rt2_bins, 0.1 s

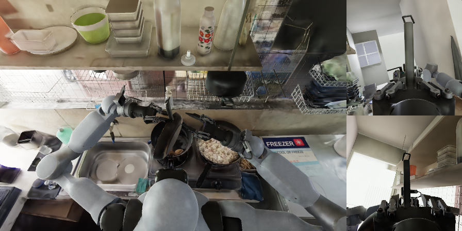R 305 -50 671, 24 90 36, 92 -33 23, 50. L 320 4 661, -33 -94 10, -92 30 -23, 19. Camera -98 -18 1174, 64 3 -76, 2 -100 -2

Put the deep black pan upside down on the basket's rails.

0 129 139 134 130 128 128 127 128 128 128 128 128 128 255
